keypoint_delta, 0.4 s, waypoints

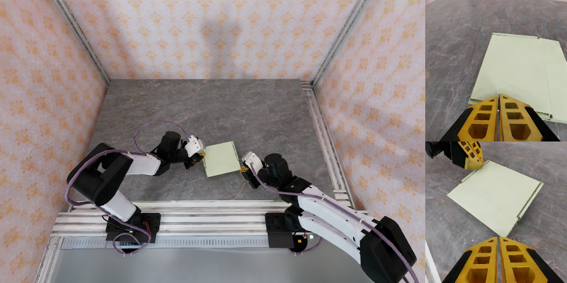R 127 781 305, -62 62 48, 62 1 79, 0. L -43 798 387, 77 54 34, 40 1 -92, 0. Camera 851, 0 87 49, 100 0 0

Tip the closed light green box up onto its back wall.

R496507507502500503502500502 L500500501499499500499499500
